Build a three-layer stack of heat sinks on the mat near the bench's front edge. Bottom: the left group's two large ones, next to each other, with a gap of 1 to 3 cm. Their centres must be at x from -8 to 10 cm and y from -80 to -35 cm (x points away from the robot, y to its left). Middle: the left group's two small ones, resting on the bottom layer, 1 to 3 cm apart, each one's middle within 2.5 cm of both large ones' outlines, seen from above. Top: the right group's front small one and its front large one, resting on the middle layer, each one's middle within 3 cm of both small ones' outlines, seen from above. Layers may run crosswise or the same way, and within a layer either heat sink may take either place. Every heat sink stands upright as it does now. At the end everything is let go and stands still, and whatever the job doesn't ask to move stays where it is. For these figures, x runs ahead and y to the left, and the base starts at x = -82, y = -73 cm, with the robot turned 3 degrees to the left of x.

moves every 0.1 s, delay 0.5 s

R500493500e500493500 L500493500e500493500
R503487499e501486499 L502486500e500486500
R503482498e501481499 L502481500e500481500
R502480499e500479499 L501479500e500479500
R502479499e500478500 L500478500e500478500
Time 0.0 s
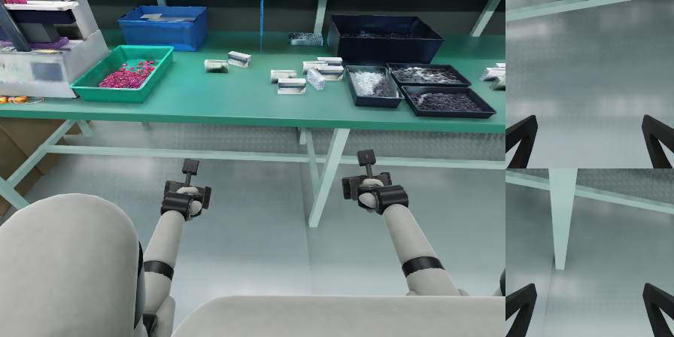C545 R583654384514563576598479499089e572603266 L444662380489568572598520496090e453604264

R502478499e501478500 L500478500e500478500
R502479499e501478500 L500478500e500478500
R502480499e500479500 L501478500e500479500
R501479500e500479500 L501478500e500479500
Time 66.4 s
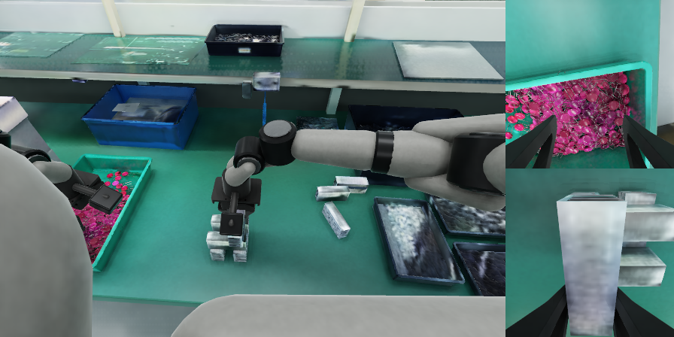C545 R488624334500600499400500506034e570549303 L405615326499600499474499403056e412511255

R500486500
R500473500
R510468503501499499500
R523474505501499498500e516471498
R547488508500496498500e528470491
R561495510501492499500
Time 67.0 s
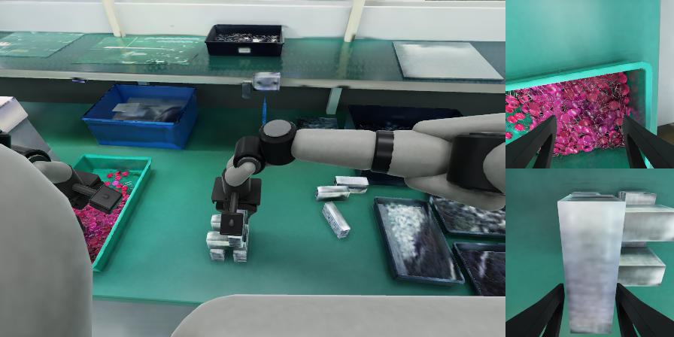C545 R488623334500600499400500506043e570548303 L405615326499600499474499403056e412511255

R570501512500491498500
R570503511500490499500
R568504513500489500500
R571506514500490499500
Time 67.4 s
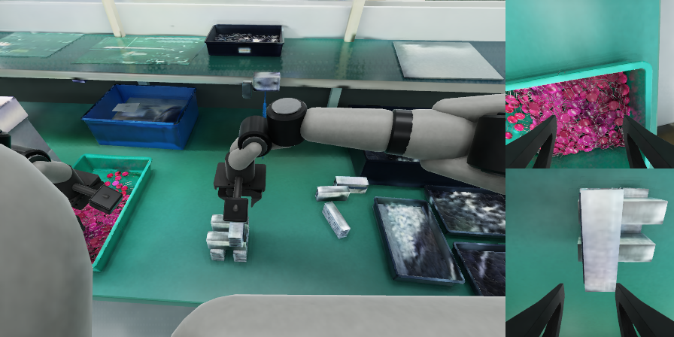C545 R492612335499600500400499503043e575541302 L405615326499600499474499403056e412511255

R570512513500491499500
R567516510500491499500
R559529505499494499500
R550537503498496499500
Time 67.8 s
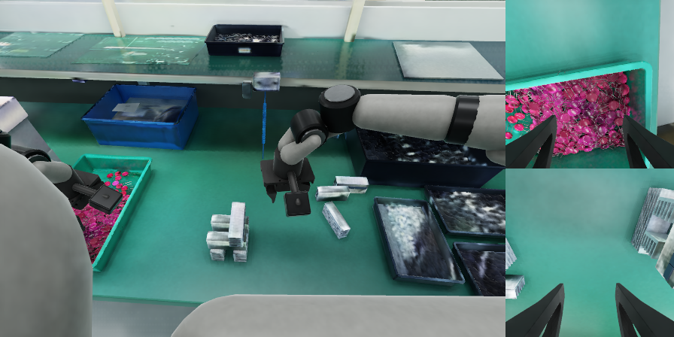C545 R517613338499600499401498486043e587534296 L405615326499600499474499403056e412511255

R528537497498498499500
R510533494
R500518496
R498505500
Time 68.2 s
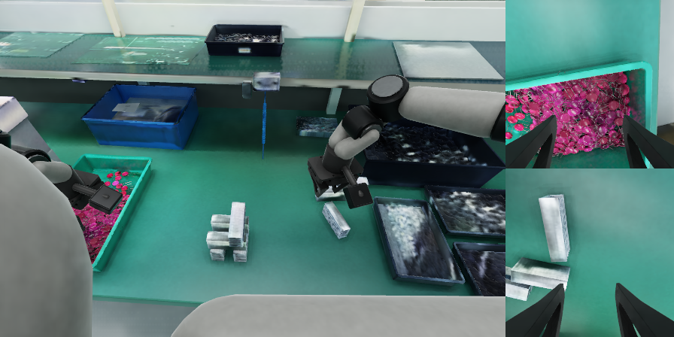C545 R540615344499600502404500472043e595533291 L405615326499600499474499403056e412511255

hold
hold
hold
hold
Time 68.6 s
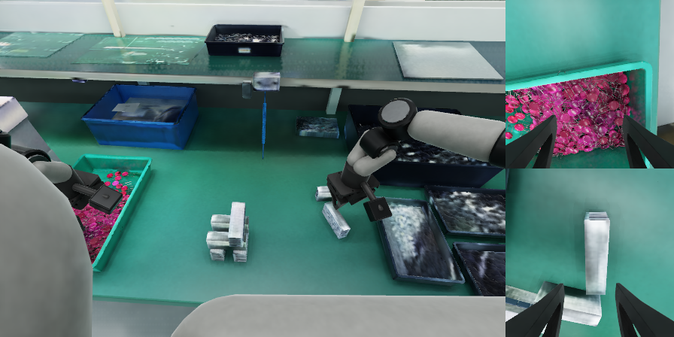C545 R554630344501600500405501469043e598542289 L405615326499600499474499403056e412511255

R499512499
R498525498
R497530495
R497528493
R498519498
R498513500
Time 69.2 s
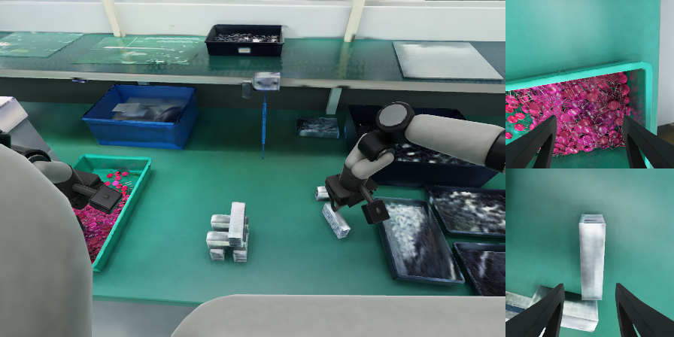C545 R554631345501600500405501469043e597544289 L405615326499600499474499403056e412511255

R498506499499500501467
R498503498499500501467
R499500499500499500481
R499500498500499500487
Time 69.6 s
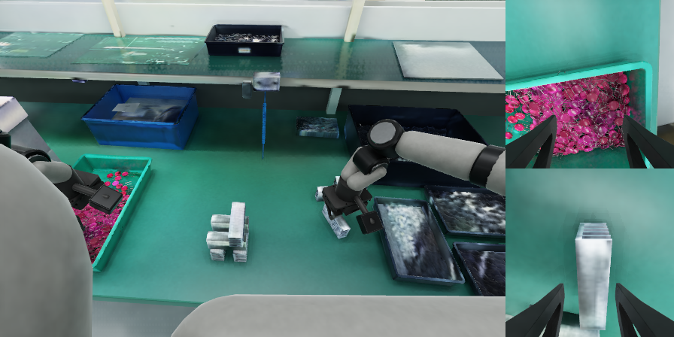C545 R554641344501600500405501469043e596550289 L405615326499600499474499403056e412511255

R499500498499500500487
R500501497499500500487
R499489498
R499478498
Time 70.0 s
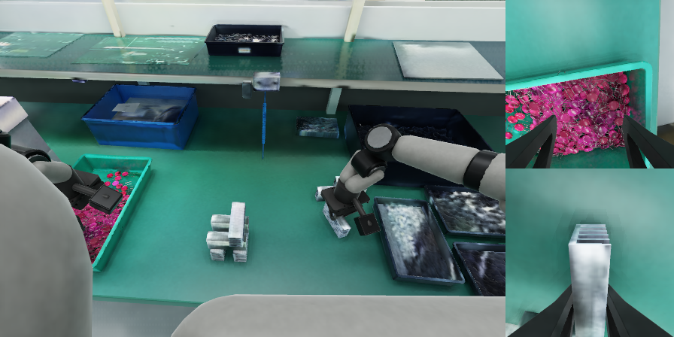C545 R553643345500600501405500469024e595552289 L405615326499600499474499403056e412511255

R502468500
R506462504
R506475504
R505491501
R504500498
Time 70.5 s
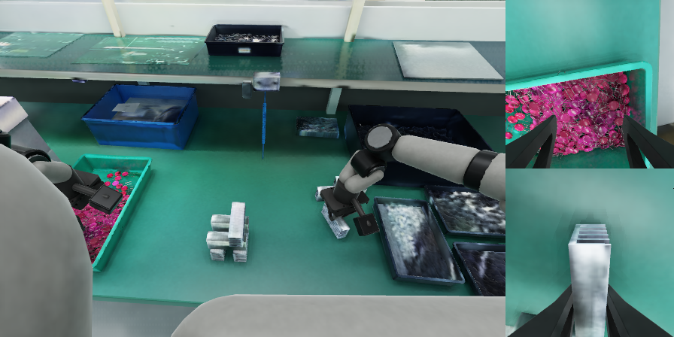C545 R552642344498600499405498470024e595551289 L405615326499600499474499403056e412511255

R504501497
R504501498
R504500498
R502500498
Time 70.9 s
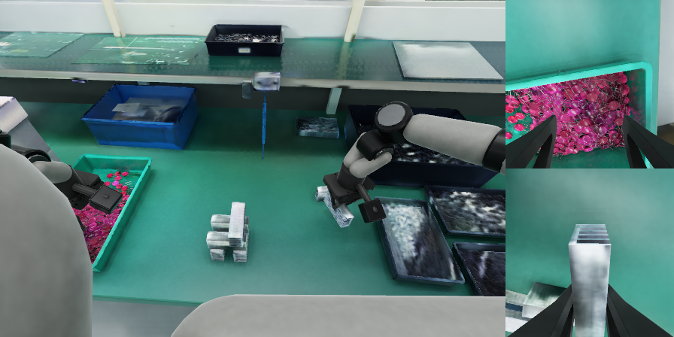C545 R552630346498600501405499470024e597544289 L405615326499600499474499403056e412511255

hold
hold
hold
R498486499
R495473499
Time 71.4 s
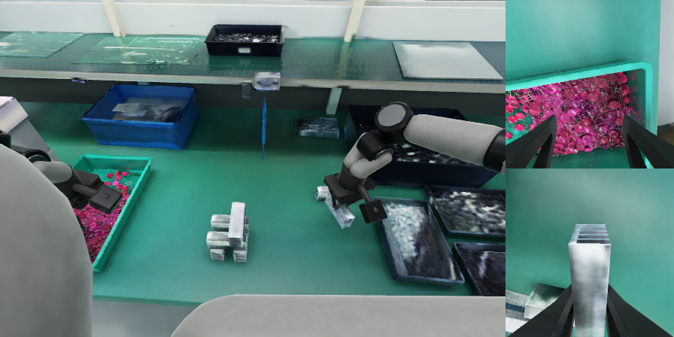C545 R553631345500600500405500470024e597544289 L405615326499600499474499403056e412511255

R479460500501502500490
R465452501502504500490
R449458496502505500490
R440467495502507500490
R434477491502508501490
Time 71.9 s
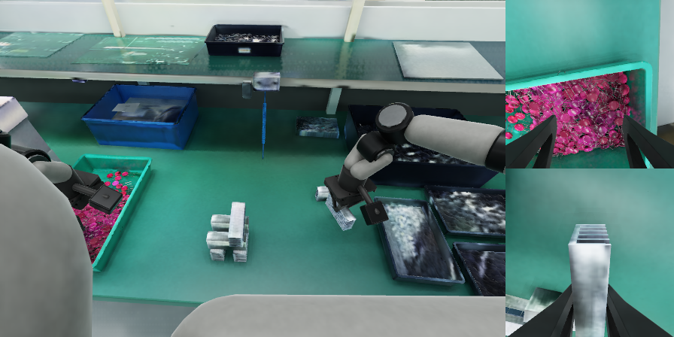C545 R552629343500600498405499469024e597542289 L405615326499600499474499403056e412511255

R434481491502508501490
R434486490501509501490
R433489489500510501490
R432492487500509500490
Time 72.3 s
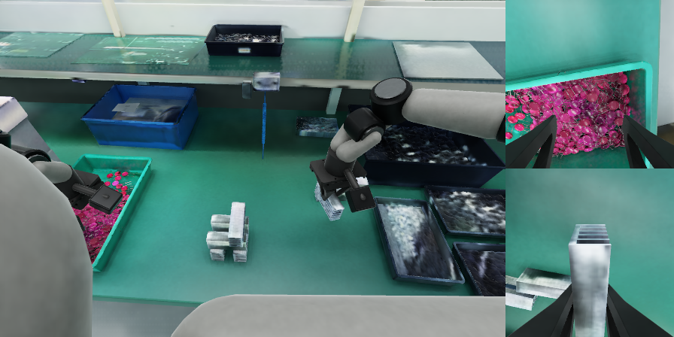C545 R538614341501600498403500477024e595532291 L405615326499600499474499403056e412511255

R431493486500508500490
R432495486500507501490
R434497487500506501490
R453508490500504500490
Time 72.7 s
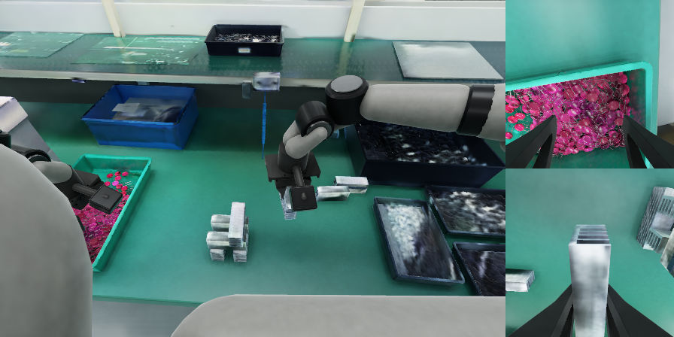C545 R513608337500600500400500491024e586531297 L405615326499600499474499403056e412511255

R466515492500502501490e469503506
R483525497e480503503
R493529503
R495523505
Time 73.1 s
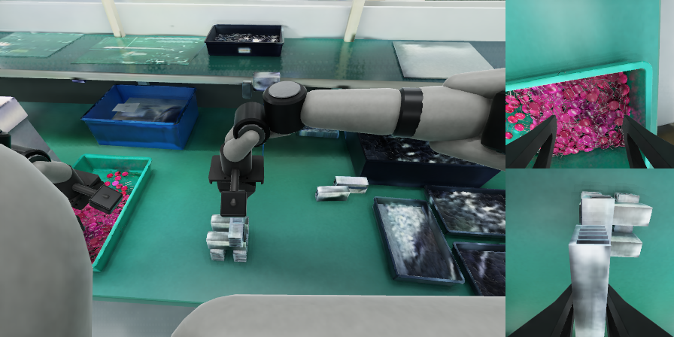C545 R486605332500600500400500502024e571535304 L405615326499600499474499403056e412511255

R495520501
R494513500
R495510501
R496505502
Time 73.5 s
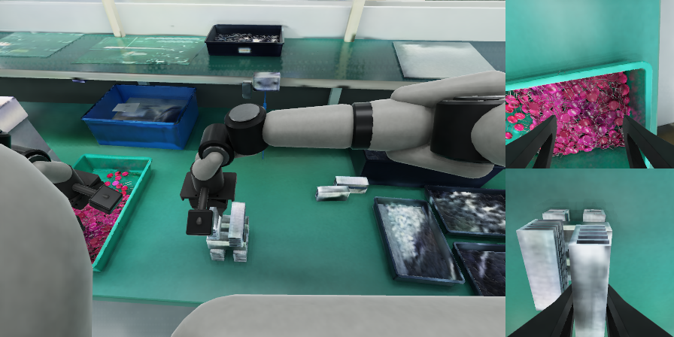C545 R476614328501600499400501504024e560538306 L405615326499600499474499403056e412511255

R496502501
R496499502
R496499502
R496500502
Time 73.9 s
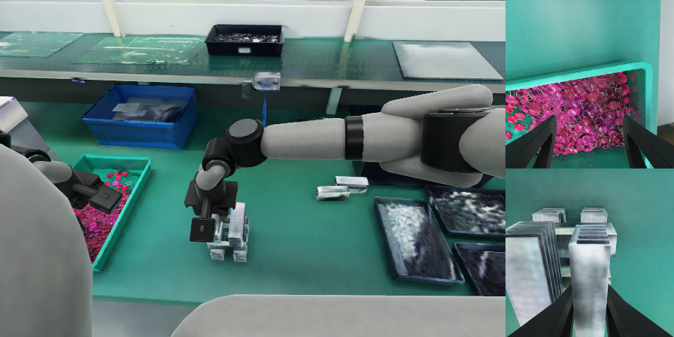C545 R476621329501600500400501506024e559542306 L405615326499600499474499403056e412511255

R496499502
R497499501
R499500501
hold
hold
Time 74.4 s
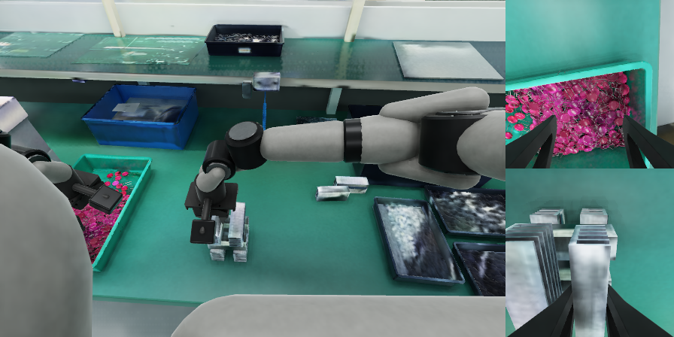C545 R475622329501600500400501506024e558542306 L405615326499600499474499403056e412511255

hold
R500499500500501500514
R500499500500501500512
R500499500500500500509
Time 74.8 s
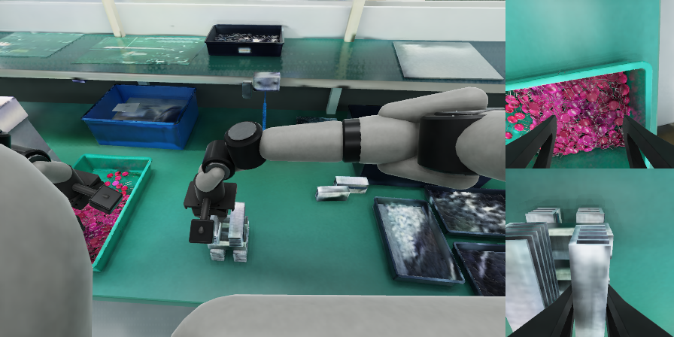C545 R475622329500600500400500506024e558543306 L405615326499600499474499403056e412511255

hold
hold
hold
R501487500
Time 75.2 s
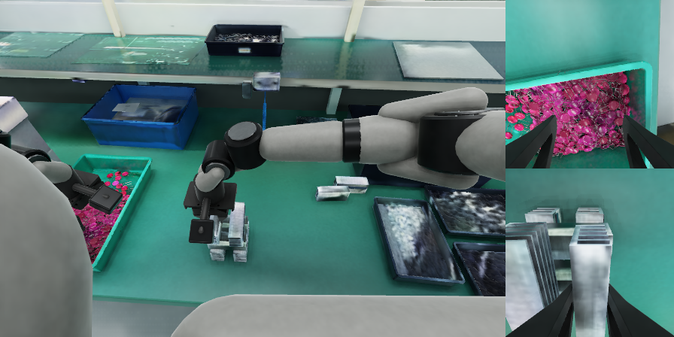C545 R475622329500600500400500506026e558543306 L405615326499600499474499403056e412511255

R501474500
R504458496
R510450495
R516464491500500498521
R519480490500501498521e516475495
R515494492500501498512e509483497
